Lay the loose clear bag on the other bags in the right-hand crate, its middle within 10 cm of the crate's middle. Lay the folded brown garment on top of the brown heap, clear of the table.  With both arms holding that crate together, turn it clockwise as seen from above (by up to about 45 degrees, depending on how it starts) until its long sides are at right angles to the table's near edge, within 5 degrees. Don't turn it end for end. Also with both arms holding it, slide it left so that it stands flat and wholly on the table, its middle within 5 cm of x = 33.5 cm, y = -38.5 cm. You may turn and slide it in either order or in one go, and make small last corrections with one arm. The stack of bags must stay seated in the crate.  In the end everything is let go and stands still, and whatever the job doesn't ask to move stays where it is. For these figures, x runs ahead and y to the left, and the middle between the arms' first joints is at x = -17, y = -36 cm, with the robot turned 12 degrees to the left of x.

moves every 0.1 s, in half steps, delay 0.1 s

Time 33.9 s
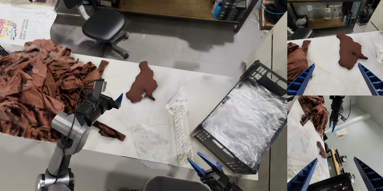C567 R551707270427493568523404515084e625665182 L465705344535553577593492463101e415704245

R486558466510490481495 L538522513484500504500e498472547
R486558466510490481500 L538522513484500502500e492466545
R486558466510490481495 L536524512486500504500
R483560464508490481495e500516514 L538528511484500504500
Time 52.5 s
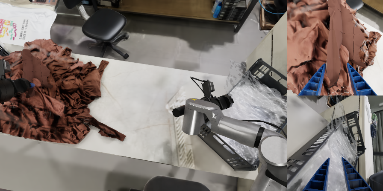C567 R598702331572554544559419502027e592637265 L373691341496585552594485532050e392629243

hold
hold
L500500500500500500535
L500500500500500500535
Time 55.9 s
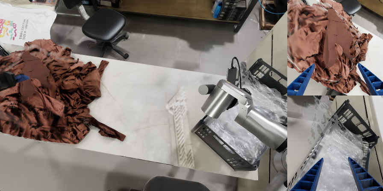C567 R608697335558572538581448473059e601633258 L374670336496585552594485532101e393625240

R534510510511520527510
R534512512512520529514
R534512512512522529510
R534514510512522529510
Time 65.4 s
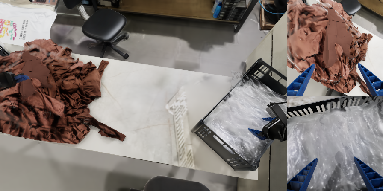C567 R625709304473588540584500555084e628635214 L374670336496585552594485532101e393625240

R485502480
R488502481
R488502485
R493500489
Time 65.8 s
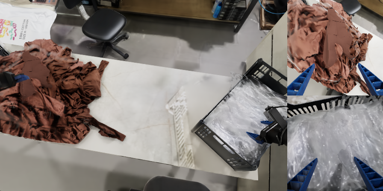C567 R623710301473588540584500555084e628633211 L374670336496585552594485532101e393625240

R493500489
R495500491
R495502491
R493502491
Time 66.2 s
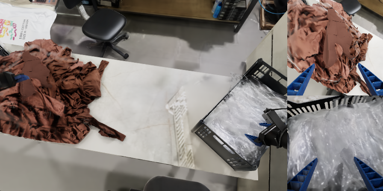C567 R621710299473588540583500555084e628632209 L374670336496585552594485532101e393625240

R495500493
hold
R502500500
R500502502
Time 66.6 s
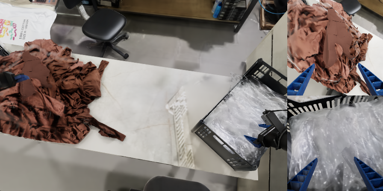C567 R620710298473588540583501555084e628632207 L374670336496585552594485532101e393625240

hold
hold
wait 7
R498494498 L530500494496512502500
R497490494498498500500 L559500488493524505500
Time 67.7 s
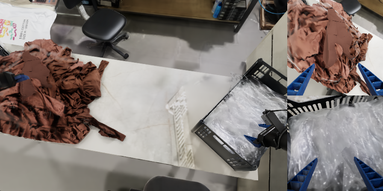C567 R620710298473588540584500555084e628632207 L376670335497586551595486529101e393624240

R498490496 L549498492494520503500
R500486500 L550498494494520503494
R498482500 L565500490493524505494
R498482500 L560498492495522505500
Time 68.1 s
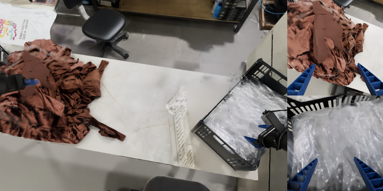C567 R619709297473588539583501555084e628631207 L386670333501589546598490516097e393624240

R498482498500498500495 L558498493494522503500
R498480498498498500495 L567498491494528503500
R500482502 L560498492496524502500
R498482502502498500500 L557498491496522502494
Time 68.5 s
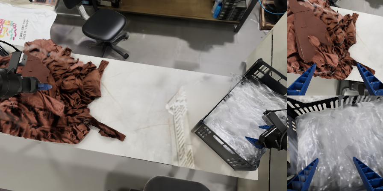C567 R619707296472589537583502556080e628631207 L398670331507591542600493499095e393625242

R496480497 L567500489494528503494
R496480499500498500500 L558498493496524502500
R496480499 L558496493496522502500
R496478501500498500500 L567498489496528502500
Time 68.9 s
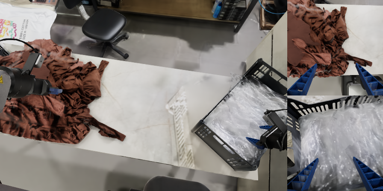C567 R618704295472589536582503557080e627630206 L412669328512592537598495481090e393627245

R498480498 L557502491496524502500
R498478498500498500493 L555502489494522501493
R498476496500498500493 L567502487494528501493
R498478500 L557500491496524502500
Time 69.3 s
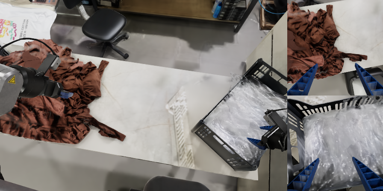C567 R617701293471590534581504559074e627630206 L425670326518593531593495462084e395626248

R498480498500498500500 L557500491496524502500
R493478495 L565504488496528501500
R496478499 L557504489496522501500
R496480497500498500495 L555506489496522501493
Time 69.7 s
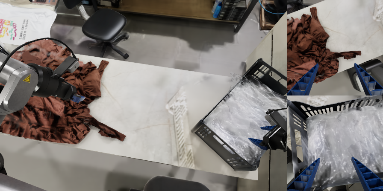C567 R616699292471590533580504559073e627629205 L436670324521594526586495449083e398624252

R493478495498498500495 L565506486496528499493
R496480497 L555506487496524499500
R496480497500498500500 L555504489498524498500
R495480493 L565506488498528498500
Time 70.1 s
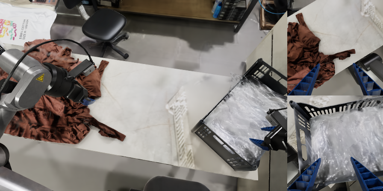C567 R615696291470590531580506560069e627629205 L447670322526594520575493434077e400623256

R496482497500498500500 L557506491498522498500
R495482493500496500495 L559504490500522498493
R493480491500498500495 L569504489499528496493
R495482493 L561504490499524496500
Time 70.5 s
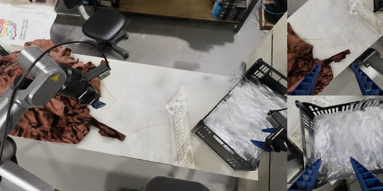C567 R614693289470591529579506561066e627628204 L459672319530594514562492422072e404623261

R495484491500498500500 L557504491499524496500e522486515
R492484487 L567506487501528496500e527484519
R493486491500498502500 L553508491500520498500
R495488491500498502495 L553510489499522496493
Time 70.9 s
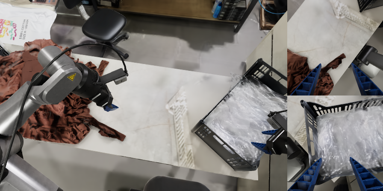C567 R613691286470591527578507562064e626627202 L472672317535593509546491412070e409622265

R494488487500498500495 L563510490499526494493
R495488489 L555508491499522496500
R493490489500498500500 L558506493501522494500
R492492485498496500500 L567508489501526492500
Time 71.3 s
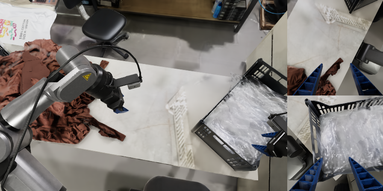C567 R612690283469592526577508563060e626626201 L484674315539592502530490405064e414622270

R494492487 L557508491501522494500e531492518
R495492489500498500495 L557508491501522494494e530492516
R492494485500498500495 L562512492501526494494
R492494487 L555514491501522494500
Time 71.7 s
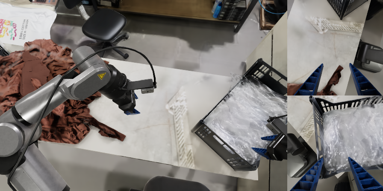C567 R611690280469592524576509564057e626626199 L496675313543590496511490401060e420622274

R494496487500498500500 L555512491501520494500
R494498487 L567510489503526492500
R497498488500498502500 L559508490503522492500
R494500487498498502500 L557508491503520490494
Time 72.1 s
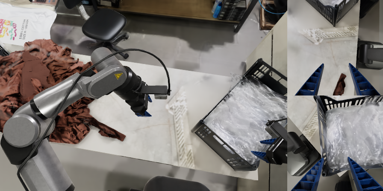C567 R609690277468592523575510565055e625625197 L508678311546588490494492400058e428624279

R494500485 L565508490503524490494
R494500487500498500500 L557510489501520492500
R494502487500498500500 L557508491503520490500
R494502485498498500500 L565510490504524487500
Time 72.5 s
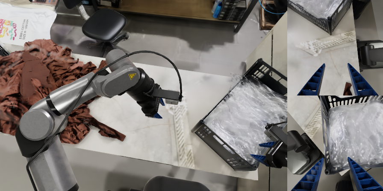C567 R608691273468592521574511566055e625625195 L522680310550585484476497403052e436627284

R495502489 L557508489503520490500
R495504489500498500500 L557510491503520490500
R492506487498496500500 L567512489504524487500e550514514
R495504489 L557512489503520490500e543510509
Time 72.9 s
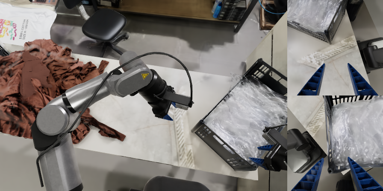C567 R607692271468593519573512567055e624624193 L533682308554582479461502408052e443630286

R493506489 L553516491503518492500
R493508489500498500500 L561522490504522487500
R493506491 L555518487503518490500
R493508495498498500500 L553516489502518488500
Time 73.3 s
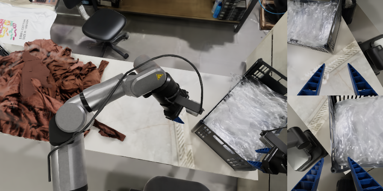C567 R605694268467593517572513568055e624624192 L546686305556578472447509416052e454635289

R493512495 L563520488506522485500
R493512495 L553522487502516488500
R494512497 L551526488504518487500
R496512501500498500500 L553532487506520485500
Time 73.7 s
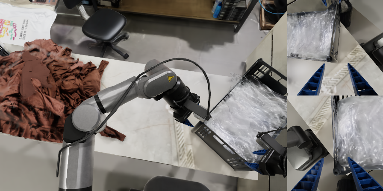C567 R604697267467593516572514568055e624624192 L557690303559574467436519426052e463641289

R496512501 L548530484502516488500
R496510502 L533528490501508492500
R496506502 L523528491
R496504502 L517526492500502498500
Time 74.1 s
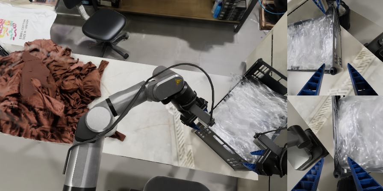C567 R603699267467593515571514569055e624624192 L564696300561570464431524431052e469646289

R498504502 L515522494
R498504502 L512518497500502498500
L508516497
R500500502 L506516497
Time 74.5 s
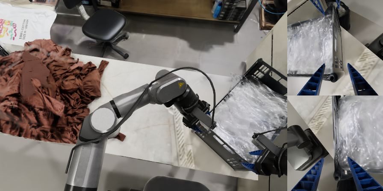C567 R603700267467593515571514569055e624624192 L567699299561570463430525433052e471648288

R500500502 L508514497
R500502502 L508514497502502500500
R498502502 L506516497
L504514499
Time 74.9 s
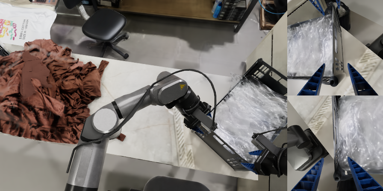C567 R602701267467593515571514569055e624624193 L568701299562569463430526433052e472649288

L500510500
L498508500
L498508500
L498506502
L498506502
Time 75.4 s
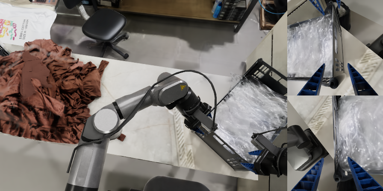C567 R602701267467593515571514569055e624624193 L569702298562569463430526433052e473650288

L498504500
hold
hold
hold
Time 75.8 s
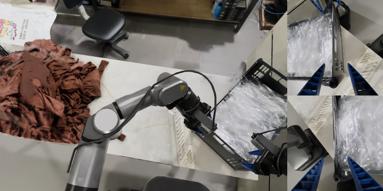C567 R602701268467593516571514569055e624624193 L569703299561570463430526433052e473650288

hold
R500504500 L502504500
R498510502 L506508497
R498514500 L508510497
R496514499 L506510497
R496512499 L506510499
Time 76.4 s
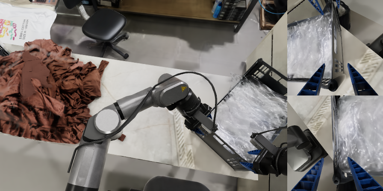C567 R602703268467593516571513569055e625625193 L570704298561570463430526433052e474651288

R496512501 L506510497
R496514501 L508510497
R496514499498502500500 L508510497
R498512498 L506508497
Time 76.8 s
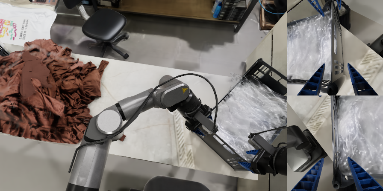C567 R601705268467593516571514569055e625625194 L571706297561570463430526433052e475652287

R498510500 L506506497
R496512501 L508506497
R496514499 L508508497
R496514499 L508510497
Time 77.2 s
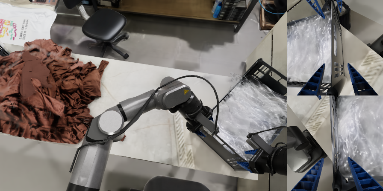C567 R601707269467593516572514568055e625625194 L572708297561570463430526433052e476653287

R496514501 L508510497
R496510499 L506506497
R496510499498500500494 L506504497500498500494
R496510501500500500494 L506506497500498500494
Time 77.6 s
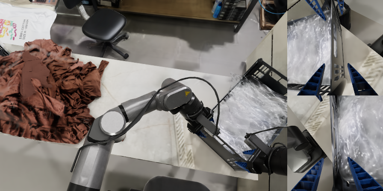C567 R600709269467593516572514568054e625626195 L573709296561570463430526433051e477654287

R494512501500498500488 L505508495500500500491
R496514499498498500489 L507508495500500500493
R496514499498500500494 L509508495
R496512501 L508508497
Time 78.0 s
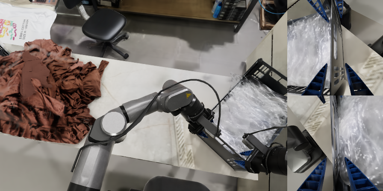C567 R599711269467593516572514568040e626626196 L575711295561570463430526433041e477654286

R496508499500500500488 L504506499500500500494
R498504498500500500494 L502502500500500500494
R502502498500500500488 L500500500500500500488
R502502498500500500488 L500500500500500500488
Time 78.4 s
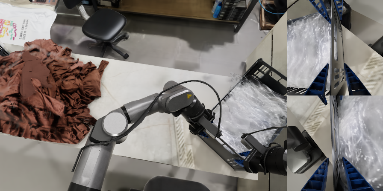C567 R599712270467593516572514568030e626626196 L575711295561570463430526433033e478655286

R500502498500500500488 L500500500500500500488
R500500498500500500488 L500500500500500500488
R500500498498500500489 L500500500500500500488
R500500500500500500492 L500500498500500500490
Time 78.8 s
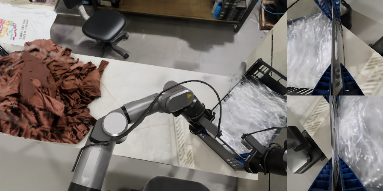C567 R599712269467593516572514568012e626626196 L575711295562570463431526433016e478655286

R502500504502500500494 L498500498500500500492
R502500504500500500495 L500500498500502500495
R502500504500500500495 L500502500500502500495
R502500502500500500504 L500502500500500500504
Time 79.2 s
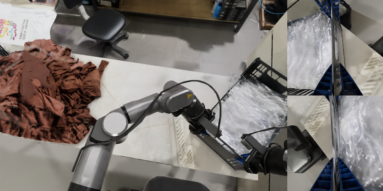C567 R599712269466593515571515569009e626626196 L575711295562570463430526433014e478655286

hold
hold
hold
R498498500500498500500 L494500497500498502500
R494498499 L487498494501496504500
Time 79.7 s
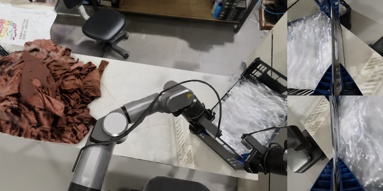C567 R599712269466593515571515569009e626626197 L575711295562570463431526433014e477654286

R485498496502492500500 L474498487501492506500
R481496492502488500500 L468498486501490506500
R475496493500486500500 L460498483503488508500
R471496492500484500500 L453498482503484510504
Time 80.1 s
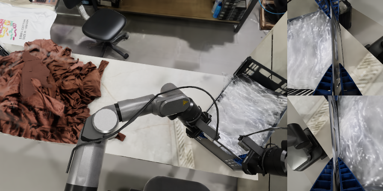C567 R595712268465593513566515574009e626626197 L569711291561573468436522427013e468650289

R469496494502482500500 L449500478503484512500
R471498494502482500500 L449500478502484512500
R469498496500482500500 L449498480502484512500
R469498496500482500500 L449498480502482512504
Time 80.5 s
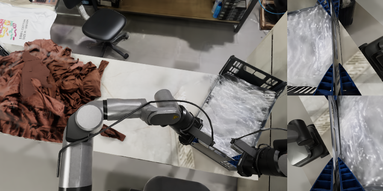C567 R589712266464593509557515581009e626627198 L560711287559577475443517419011e458643290

R471498498502482500500 L451500478502484512500
R471498498502482500500 L453500478502484512500e469466492
R472498500500480498500 L453500480500484512504e471468492
R472498502500480498500 L455498479499484510500
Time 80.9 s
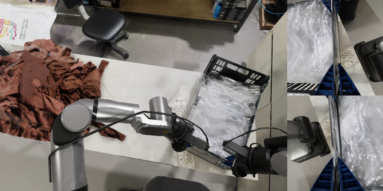C567 R583712265463593504547514587009e627628202 L551711282555582483454512412009e452634288

R472498504502482500500 L457500479500482512500
R474498505502482500500 L457500479500484512504
R473498507502482500500 L457498481497484510500
R473498509502482500500 L459498481497484510500
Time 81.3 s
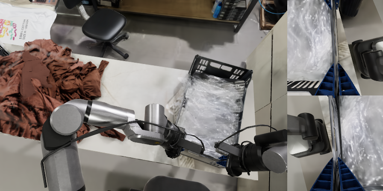C567 R577712266463593499533514593009e627630208 L541711278549586488467506406006e447626286

R475498509500482500500 L462500483497484510500e481490494
R475498509500482500500 L464500482497484510504e479498497
R479498511502484500500 L470498484495486509500
R481498510502488500500 L474498485495490507500
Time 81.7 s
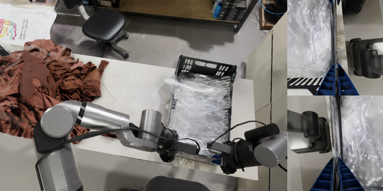C567 R571712267463593494521514597009e627632215 L534712275544590492479502402005e444623284

R487498510502492500500 L480498488497494504500
R491498509502494498500 L487498490499496504500
R497498506502496498514 L493500491498498502514e495512505
R501500506502500500507 L497500492500500500512e493518507
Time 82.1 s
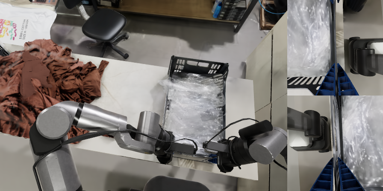C567 R569712268464593493517514598013e627633218 L530712274541591493483500401009e443623284

R502498504500500500522 L501494494500500498527
R504494501500500500517 L504488498500500498520
R510470501500500500524 L492468499500500498525
R519448504500500500516 L482446502500500498515
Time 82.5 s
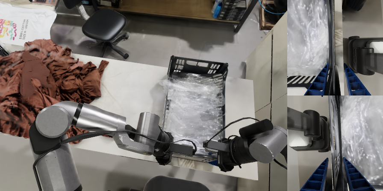C567 R570711268464593493517514597037e627633218 L529711274541591492483499401038e441624284

R521418509502500500508 L482414504500500498508e458488483
R521398509 L482394502e457488481
R511434511 L496428502
R503478508 L504474501
